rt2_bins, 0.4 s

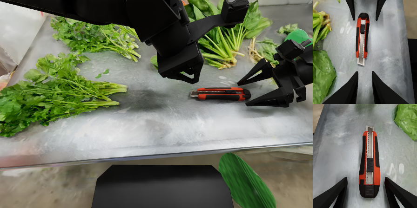R 424 -203 27, -3 74 -67, 100 2 -1, 62. L 421 -50 95, 1 -53 -85, -100 -4 2, 22. Base. Camera 220 24 318, 50 1 -86, 1 -100 0

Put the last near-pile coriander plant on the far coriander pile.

0 123 117 148 129 131 130 97 124 176 125 163 129 135 194 128 128 128
